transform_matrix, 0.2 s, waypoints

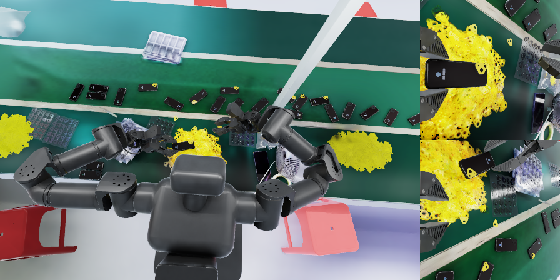R 374 -54 151, 8 68 -73, 96 -26 -14, 34. L 270 146 101, 13 -64 -76, -97 -25 5, 46. Camera -15 -39 1178, 30 1 -96, 8 -100 1
right matrix: 0.281 0.956 0.078 0.374 0.688 -0.258 0.678 -0.054 0.669 -0.137 -0.731 0.151; gripper: 0.034
left matrix: 0.222 -0.966 0.132 0.270 -0.724 -0.254 -0.642 0.146 0.654 0.047 -0.755 0.101; gripper: 0.046

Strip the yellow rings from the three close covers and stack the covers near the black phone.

right matrix: 0.176 0.984 0.003 0.357 0.729 -0.133 0.671 -0.017 0.661 -0.116 -0.741 0.147; gripper: 0.033
left matrix: 0.220 -0.966 0.134 0.270 -0.724 -0.253 -0.642 0.146 0.654 0.044 -0.755 0.101; gripper: 0.000
